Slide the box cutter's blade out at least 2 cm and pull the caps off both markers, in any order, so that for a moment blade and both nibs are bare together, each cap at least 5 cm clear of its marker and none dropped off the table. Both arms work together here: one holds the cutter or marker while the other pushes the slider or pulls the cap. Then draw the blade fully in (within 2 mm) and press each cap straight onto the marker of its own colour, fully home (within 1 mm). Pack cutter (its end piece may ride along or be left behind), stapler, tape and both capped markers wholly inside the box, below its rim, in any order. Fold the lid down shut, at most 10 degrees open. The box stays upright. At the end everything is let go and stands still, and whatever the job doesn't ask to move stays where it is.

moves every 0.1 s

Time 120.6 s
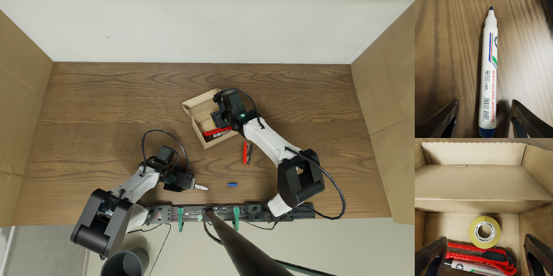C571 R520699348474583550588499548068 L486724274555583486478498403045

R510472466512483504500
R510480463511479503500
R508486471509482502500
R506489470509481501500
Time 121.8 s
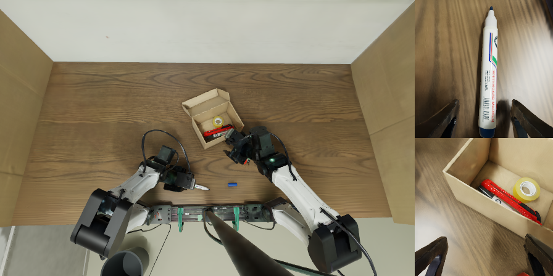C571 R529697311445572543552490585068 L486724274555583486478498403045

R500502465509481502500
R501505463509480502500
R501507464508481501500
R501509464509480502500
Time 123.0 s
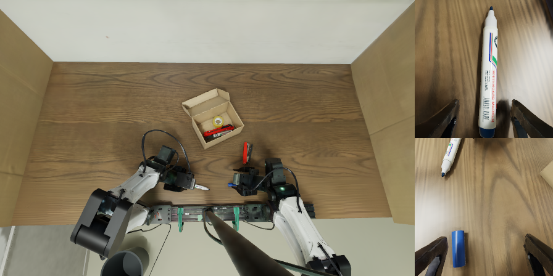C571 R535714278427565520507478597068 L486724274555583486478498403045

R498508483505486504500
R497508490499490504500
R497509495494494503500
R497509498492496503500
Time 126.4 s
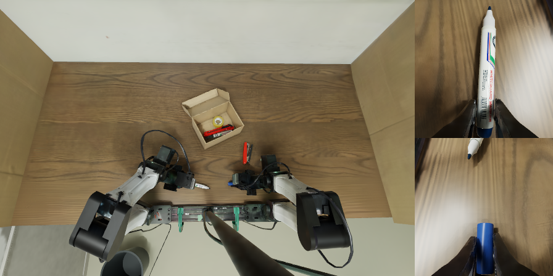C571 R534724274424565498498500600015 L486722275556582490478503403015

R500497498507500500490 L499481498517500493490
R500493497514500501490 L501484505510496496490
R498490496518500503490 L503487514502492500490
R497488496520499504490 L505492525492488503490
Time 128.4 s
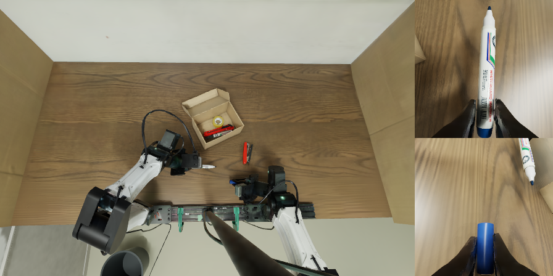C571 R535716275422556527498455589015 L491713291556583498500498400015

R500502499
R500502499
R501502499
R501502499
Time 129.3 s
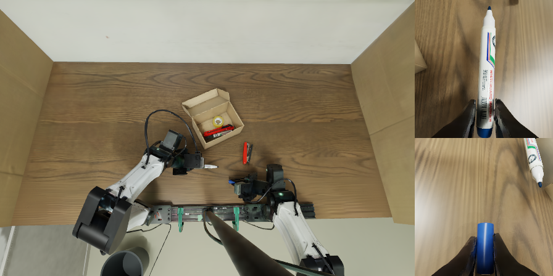C571 R534719275422558521498463593015 L494712291556583498498500400015

R494489529481502499490 L505501499
R493481541484502499490 L500502499
R494481544485502499490
R496485533490501499490
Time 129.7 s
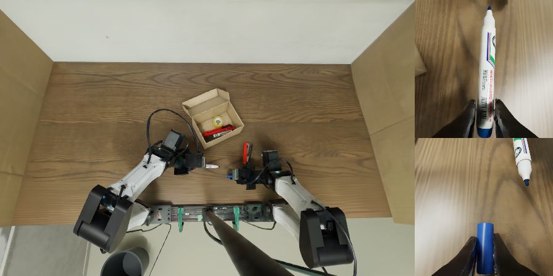C571 R533717282423563506499489599015 L495713291556583498498499400015

R494487530493501499490
R492488528494500499490
R492488529493501499490
R493489526495501499490
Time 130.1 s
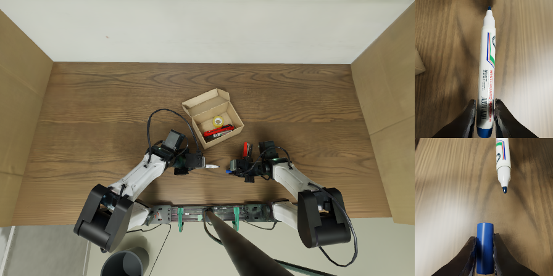C571 R531715286423564499499501600015 L495713291556583498499498400015

R492491521
R491492518
R490493516
R489493517503501499490
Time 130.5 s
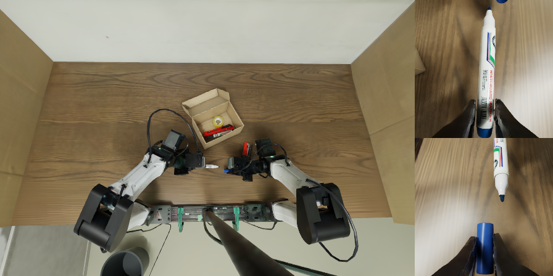C571 R529715287423564496498505600015 L495713291556583498499498400015

R489493517503501499490
R492493517503501500490
R495493517503502500490
R496493517504501500490
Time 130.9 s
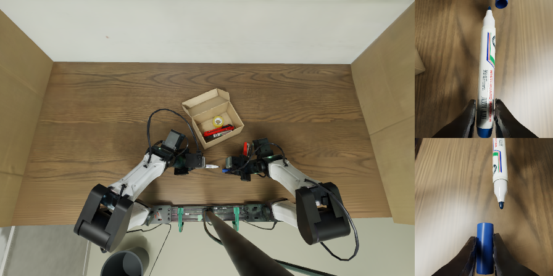C571 R527715287424564495499506600015 L495713291556583498499498400015

R497493516504501500490
R497493516505500500490
R497493516505500500490
R497493514504500500490
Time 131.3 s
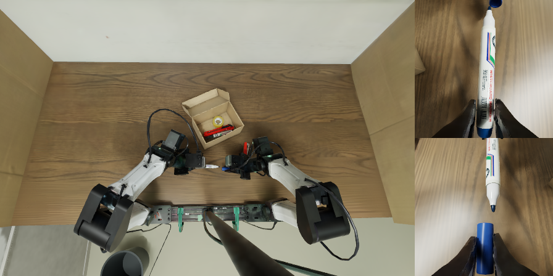C571 R527714289424564497499504600015 L495713291556583498499498400015

R498496509
R499498505
R500499502
hold
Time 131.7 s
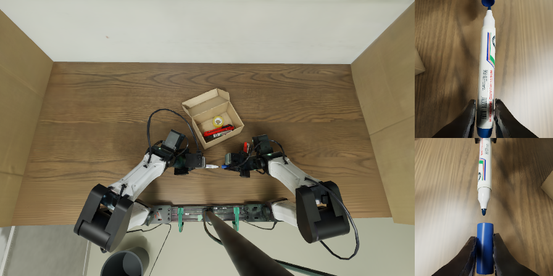C571 R526713291424565498499502600015 L495713291556583498499498400015

hold
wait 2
R497499499500502500490
R495497498500503499490
R495497497500504499490
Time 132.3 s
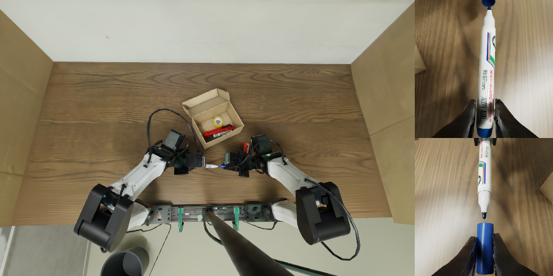C571 R525713291424565499500502600015 L495713291556583498499498400015

R498498496500504500490 L501499498
R501500496499503500490 L500501497
R502502497 L499502497
R502502497 L499502498
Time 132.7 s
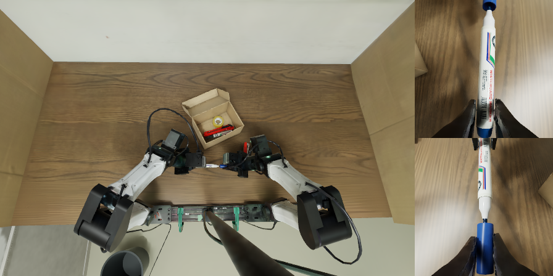C571 R524712291424565500502502600015 L495712291557582498499498400015

R502502497 L499502498
R502502497 L499502498
R501502497 L499502498
R501502498 L499502498
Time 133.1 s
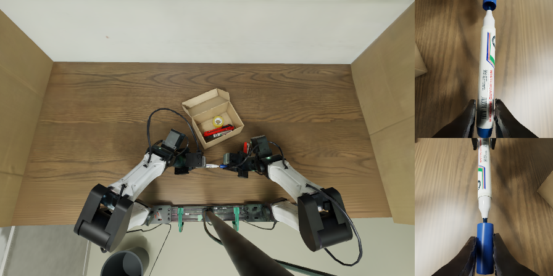C571 R525712291424565501503501600015 L495712291557582498499498400015

R501502498 L499502498
R501502498 L499502498
R501502498 L499501499
L499501499
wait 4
R499500500
R497499501500498500490
R495499501
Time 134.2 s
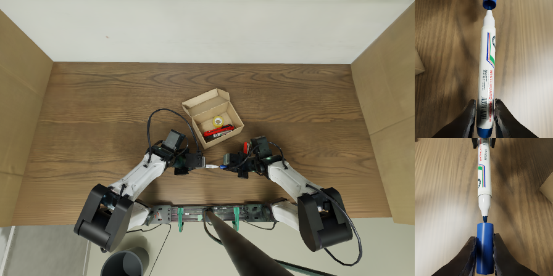C571 R525713290424565501503502600015 L495713291556583497499497400015

R492499501
R490499502
R489498502
R489498502
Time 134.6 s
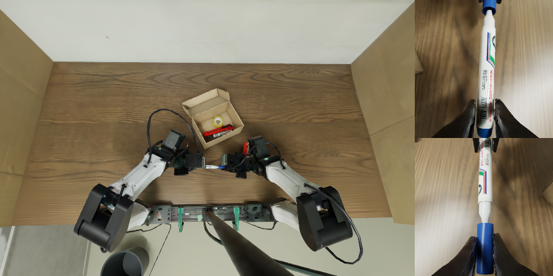C571 R523713290424565500501501600015 L495713290556582497499497400015

R489499502
R490500503 L499500502
R490500503 L499500502
R492499503
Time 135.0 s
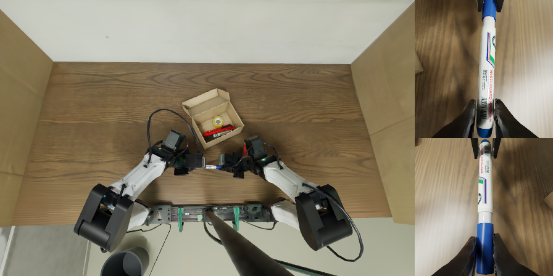C571 R520713290424565500501501600015 L495713290557582497499497400015

R494499502
R497500502
R498500503
R498500502
R498500503
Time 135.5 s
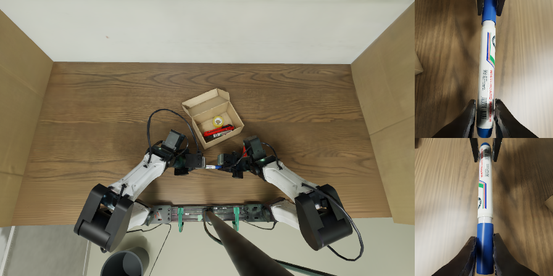C571 R519713290424565500501502600015 L495713290557582497499497400015

R498500503
R499500502
R499499502
R500499502
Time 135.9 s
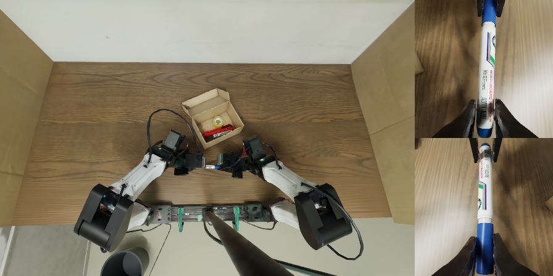C571 R519713290424565499501502600015 L495713290557582497499497400015

R500499502
R500499502
R500499502
R500499502
R500499502
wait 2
R493496500500499502490 L505496499500501497490
R485492499500498504490 L510492497499503494490
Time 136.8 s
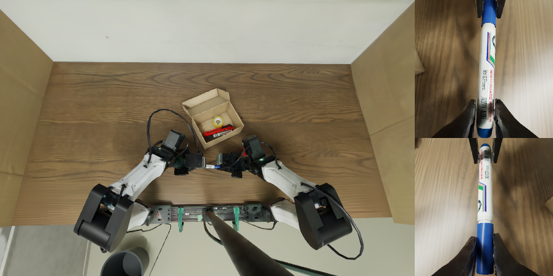C571 R518713290425566500501502600015 L495713291556583497499498400015

R482489497500496506490 L515488495499504492490
R480485495500495509490 L521484493498505489490
R479481493500493511490 L525480491497506486490
R478478492499492513490 L529477490497507484490
